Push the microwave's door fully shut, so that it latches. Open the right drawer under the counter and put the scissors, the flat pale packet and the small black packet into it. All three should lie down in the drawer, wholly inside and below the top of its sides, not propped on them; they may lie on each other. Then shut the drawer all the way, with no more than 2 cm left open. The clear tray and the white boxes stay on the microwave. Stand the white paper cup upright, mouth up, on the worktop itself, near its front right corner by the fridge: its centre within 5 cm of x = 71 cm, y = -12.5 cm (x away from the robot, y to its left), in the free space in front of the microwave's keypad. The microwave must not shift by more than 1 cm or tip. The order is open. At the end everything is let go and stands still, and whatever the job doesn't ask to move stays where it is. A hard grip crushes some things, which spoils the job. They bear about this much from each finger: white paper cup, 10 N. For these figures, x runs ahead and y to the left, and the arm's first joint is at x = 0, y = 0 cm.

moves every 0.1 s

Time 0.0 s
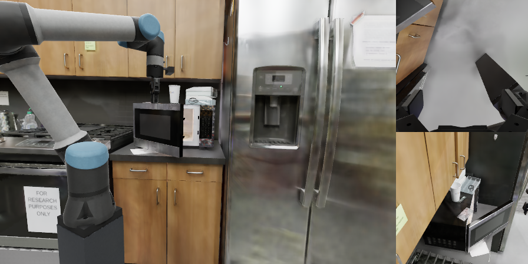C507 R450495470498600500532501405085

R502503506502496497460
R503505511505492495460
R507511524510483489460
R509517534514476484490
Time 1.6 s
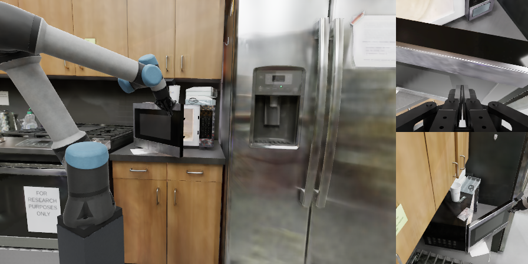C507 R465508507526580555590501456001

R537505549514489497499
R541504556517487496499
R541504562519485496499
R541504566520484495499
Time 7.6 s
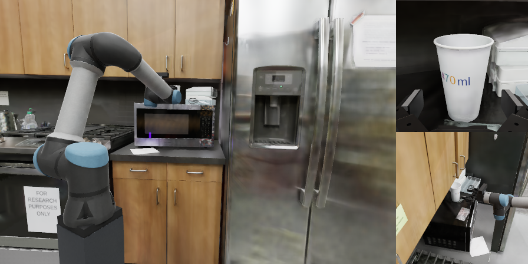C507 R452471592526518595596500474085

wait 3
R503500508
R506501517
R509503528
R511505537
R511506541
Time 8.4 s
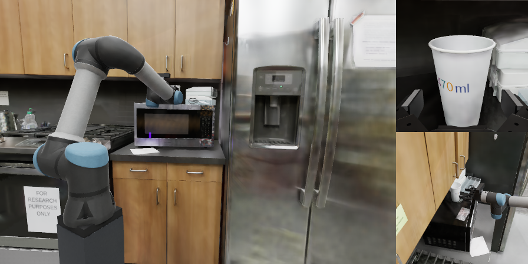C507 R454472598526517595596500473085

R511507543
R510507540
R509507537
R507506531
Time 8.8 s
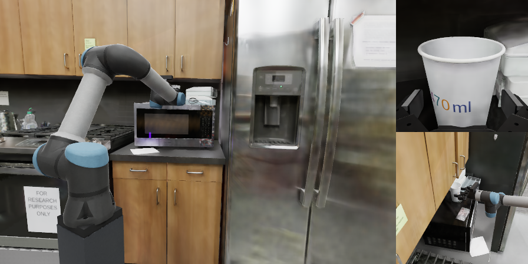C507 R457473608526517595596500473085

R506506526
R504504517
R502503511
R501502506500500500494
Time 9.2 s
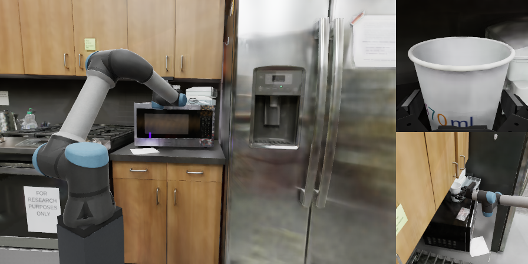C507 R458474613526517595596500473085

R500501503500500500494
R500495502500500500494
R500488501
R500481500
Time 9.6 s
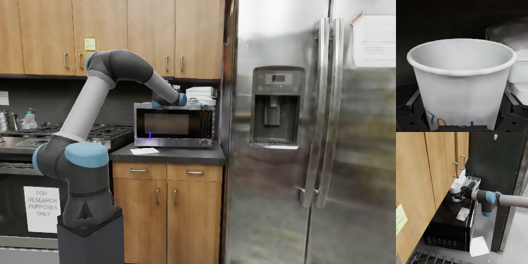C507 R458473613526517595596500473079

R500475500
R499470499
R499467499
R499467498
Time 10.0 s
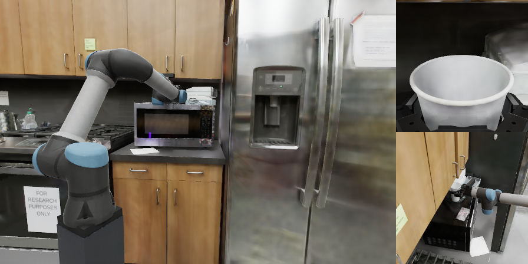C507 R458468614526518595596500473079

R499468498
R499475498
R499481498
R499487498
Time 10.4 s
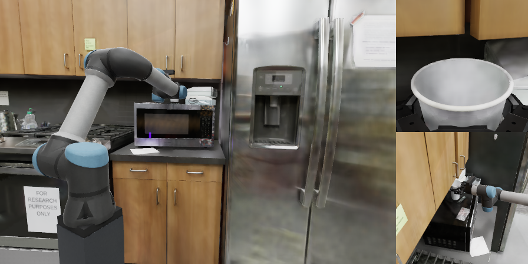C507 R458463614526518595596500473079

R499491498
R499493498
R499494497
R499494498
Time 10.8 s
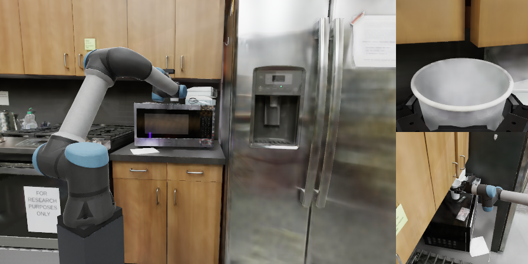C507 R458462614526518595596500473079

R499496498
R499498499
hold
hold
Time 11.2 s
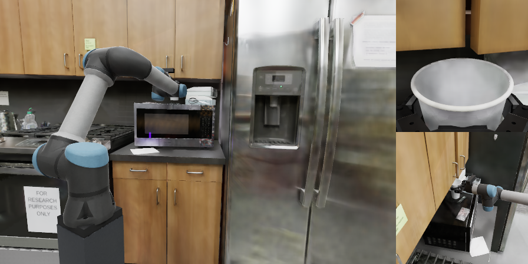C507 R458460613526517595596500473079

hold
R500502500
R500502500
R500502500
R500502500
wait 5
R498499490
R495498480
R490495461
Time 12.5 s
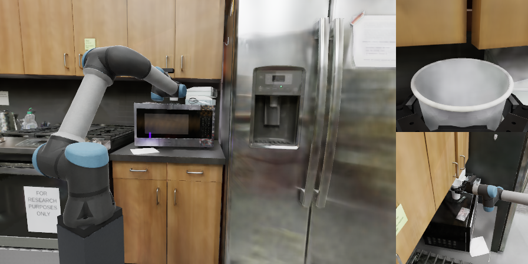C507 R457461611526517595596500473079

R487493446
R483488428
R480484416
R484485405500501499500
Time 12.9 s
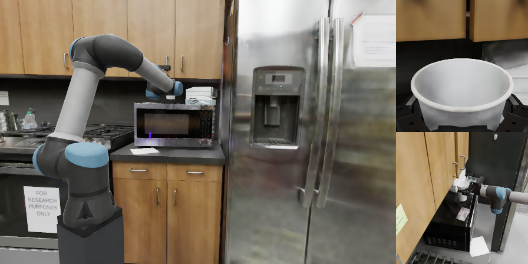C507 R453459596526517595596501474079

R489486397
R513501403500502499500
R535515411
R558530426
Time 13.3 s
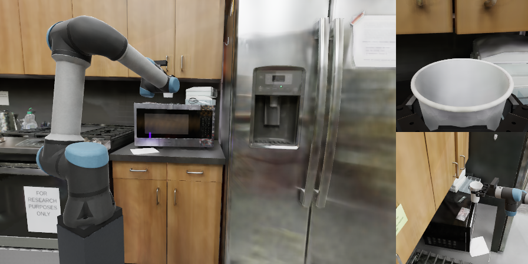C507 R454458573527517595596500473079

R574540438500502500500
R584547447
R589550452
R590555456
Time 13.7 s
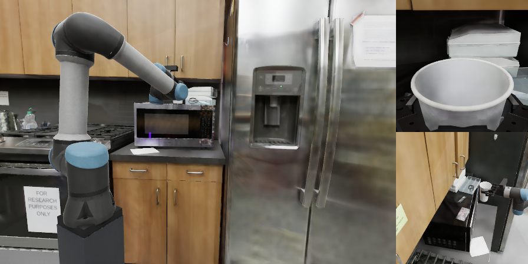C507 R472468559528517594596500472079

R590560460500502500500
R587568465
R584574470
R578582477
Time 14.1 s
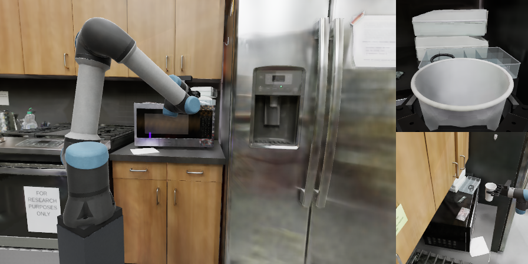C507 R493484550529517594596500470079

R573589482
R567595489
R562599493
R558601496
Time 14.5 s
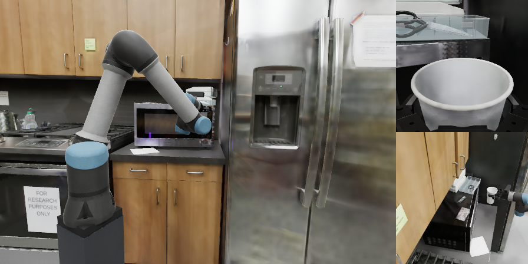C507 R509505547529517594595500470079

R556602499
R548594499
R540586500
R528574499
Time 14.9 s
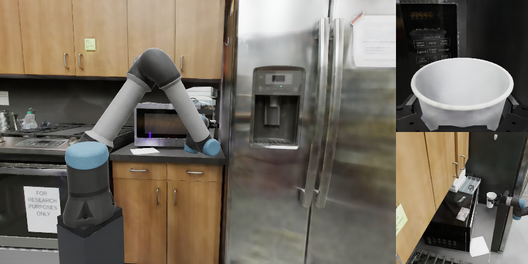C507 R520528547529517594595501470079

R519565499
R512551499
R507541499
R505532499
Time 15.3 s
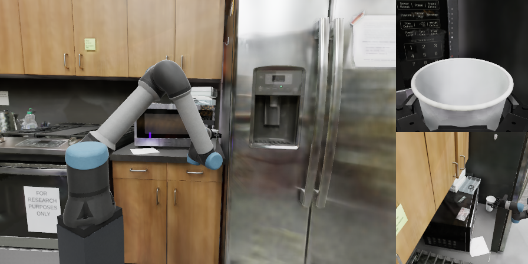C507 R523541547529517594595501470079

R504527499
R504525499500500500506
R504525500500500500506
R503520500500501500506
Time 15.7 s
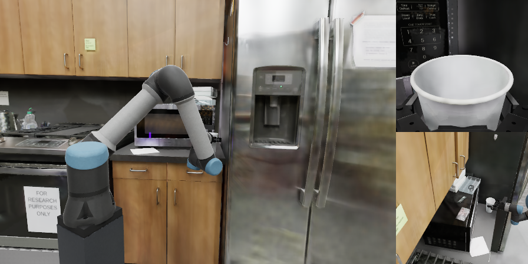C507 R523547547529517594595501470081

R503514500500501500506
R503509499
R503505499
R502503500
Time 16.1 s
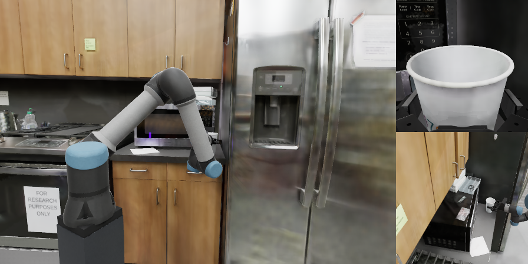C507 R523550547530517594595501470085

R502503500
R502502500
R502501500
hold
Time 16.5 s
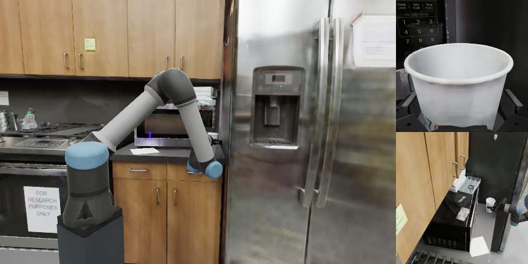C507 R524550547530517594595501470085

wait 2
R497498490
R494497480
R488493462
R482489446
R477493434501501508460
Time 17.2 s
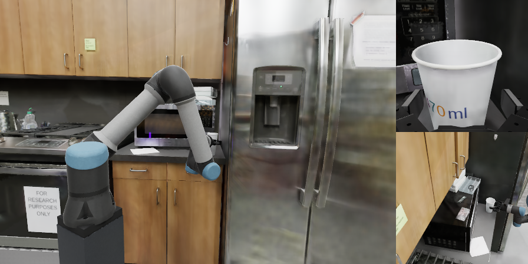C507 R522550539530518594595501469085

R473498427501502516460
R471509426502503529460
R470518428503505539490
R469524430504506547460
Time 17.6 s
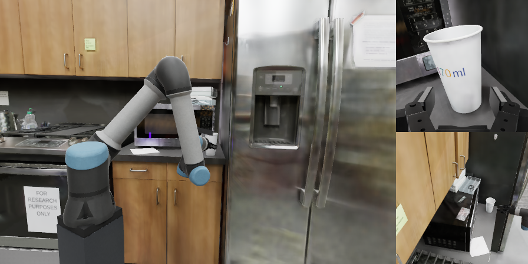C507 R516552522528522593592521467054

R469529432504507551467
R469534442504507553481
R470538451504507554483
R471547470505507554489
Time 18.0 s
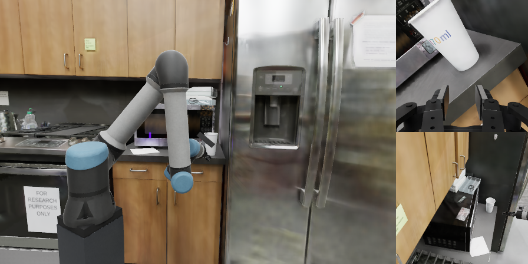C507 R508560507522530593572559464029

R472554486505507555500
R473561500504508555500
R474567510504508555500
R476566516503507552500
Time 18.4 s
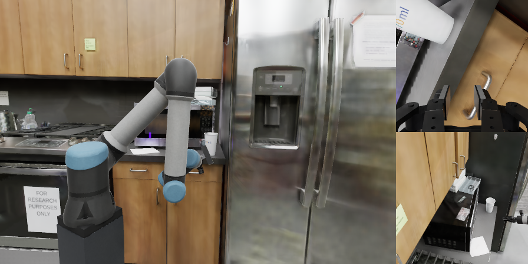C507 R503575506513534593536586464028

R477563521503506548500
R482552527503504537500
R486542533502503526500
R491532537501502516500
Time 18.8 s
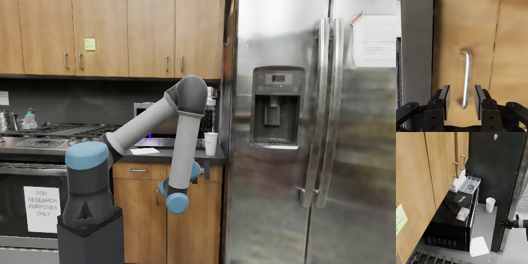C507 R499588512506534594504594465028

R495524541501501509500
R497519539500500504500
R498515537
R498512534
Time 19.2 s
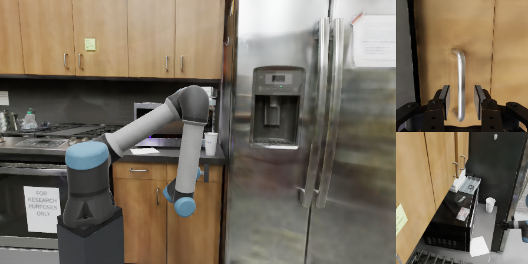C507 R498593521505535594498594466028

R498511531
R498507523
R498505516
R498502509
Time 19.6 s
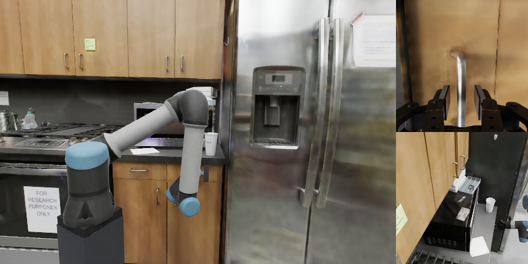C507 R498595527505535594498594465028

R498501505
R498500503
R498500502
R498500501
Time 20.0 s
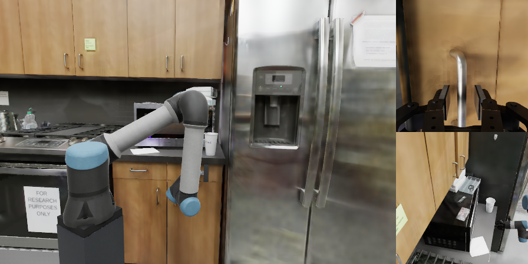C507 R498596527505535594498594465028

hold
hold
hold
hold
R500500500500500500472
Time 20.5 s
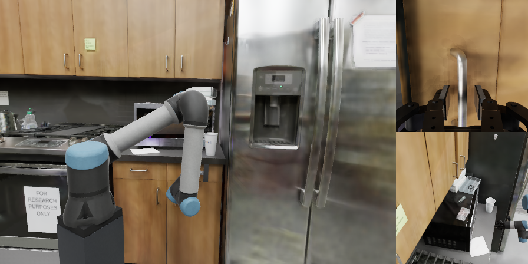C507 R498596528505535594499594466028

R500500500500500500472
R500500500500500500472
hold
R500500500500500500482
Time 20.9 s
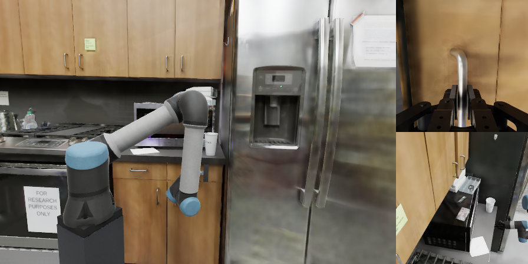C507 R498596528505534594499594466010

R500500499500500500490
R500500494500500500490
R500500488500500500490
R499500476
R499500465
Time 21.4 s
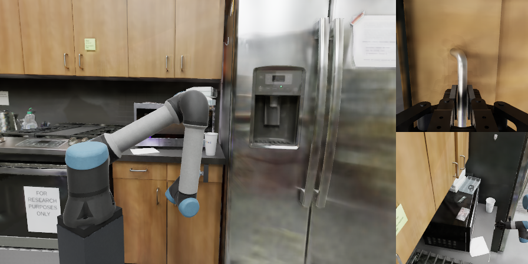C507 R498596525505534594499594466010

R498500450
R498500438
R498499430
R497499424
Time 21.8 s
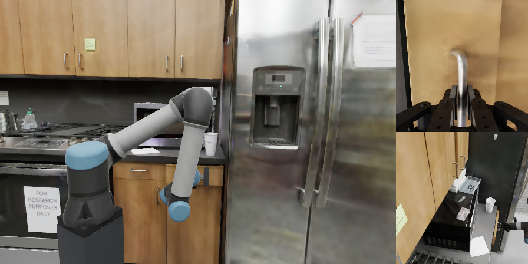C507 R497596511504535594499594465010

R497499422
R497499421
R497499420
R497499420
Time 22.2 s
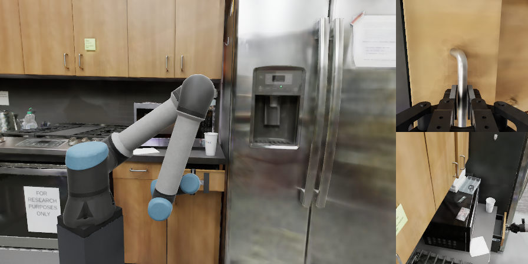C507 R496596492504535594499594465010

R497499421
R497499422
R497499433
R497499442
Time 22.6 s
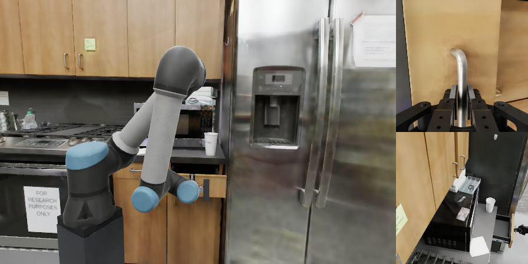C507 R496596475504534594498594466010

R498499460500500500518
R499499475500500500518
R499499487500500500518
R499499494500500500518
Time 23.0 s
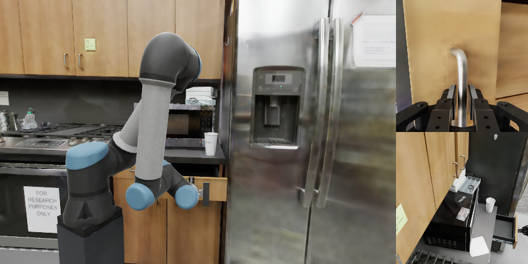C507 R495596467504534594498594466021

R500499497500500500514
R500499498
hold
hold
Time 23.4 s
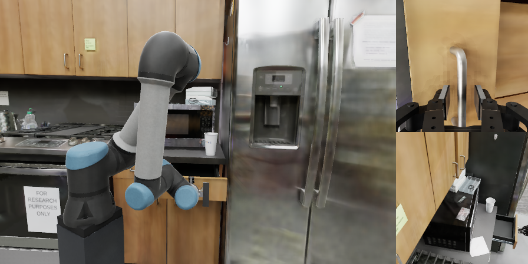C507 R495595467504534594498594466028

hold
hold
hold
R500497491
R500493481
